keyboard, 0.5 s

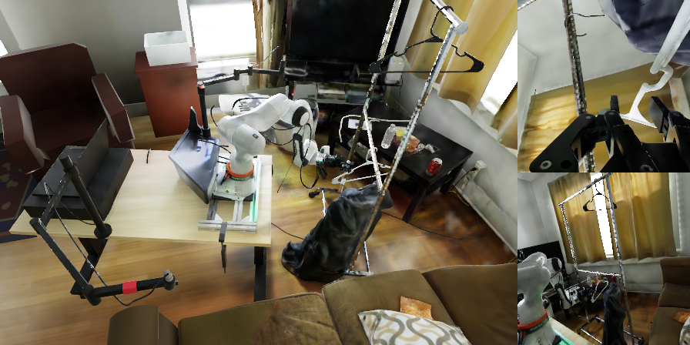R 535 1251 1340, 76 -29 -59, 43 90 11, 35. Camera 1560, 0 70 72, 100 0 0

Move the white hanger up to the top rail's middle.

> d11 r4 s9
